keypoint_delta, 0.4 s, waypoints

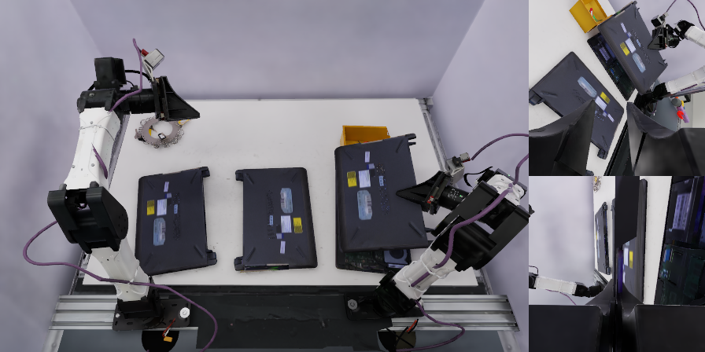R 342 782 427, -73 28 62, 35 94 -1, 2. L -194 613 569, 93 23 30, 37 -74 -57, 36. Camera 950, -2 85 53, 100 3 0

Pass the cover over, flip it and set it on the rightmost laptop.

R503549484503501501499492501 L500500500502496498498503503
